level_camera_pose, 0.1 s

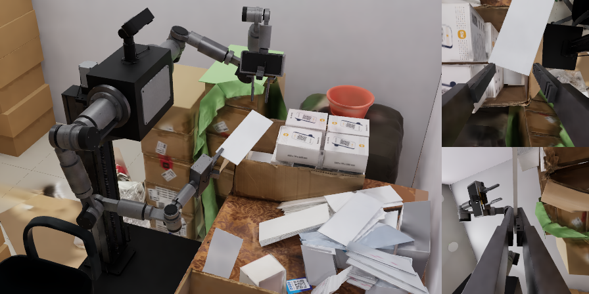R 0 1098 1574, 54 -22 81, -11 94 32, 3. L 146 978 1755, -6 96 -27, -97 1 25, 48. Camera 1331, 0 56 83, 100 0 0
R500775644554478581489594532003 L536744689494596473403501525048

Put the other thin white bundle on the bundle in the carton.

R505771647551484584474591533000 L536744688494596473403501525048
